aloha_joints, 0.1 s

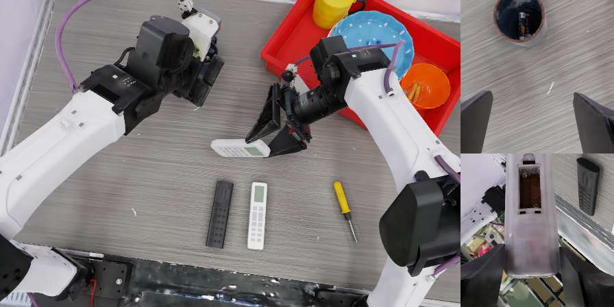R joints 19 126 104 -72 -54 25, 310 -39 147, -32 75 -58, -28 -66 -69, 49. L joints -25 103 80 -22 -5 4, 439 121 150, 67 -22 -71, -42 -90 -11, 75. Camera 145 1 756, 22 2 -98, 13 -99 0
[-0.436, 1.796, 1.395, -0.380, -0.089, 0.078, 0.85, 0.336, 2.206, 1.817, -1.264, -0.941, 0.443, 0.55]

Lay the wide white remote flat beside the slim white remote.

[-0.522, 1.582, 1.151, -0.192, -0.213, 0.165, 0.85, 0.336, 2.218, 1.820, -1.263, -0.946, 0.439, 0.39]
